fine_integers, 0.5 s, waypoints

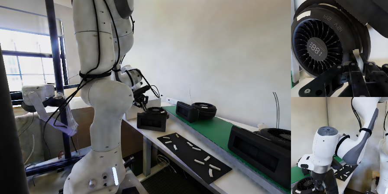R 352 326 115, 42 -8 -90, -89 14 -43, 11. Camera -75 -438 381, 48 85 -20, 87 -49 1
35176,32636,11500,-18343,21420,-4909,1085

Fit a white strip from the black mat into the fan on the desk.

35972,32899,11976,-17970,21377,-5068,30
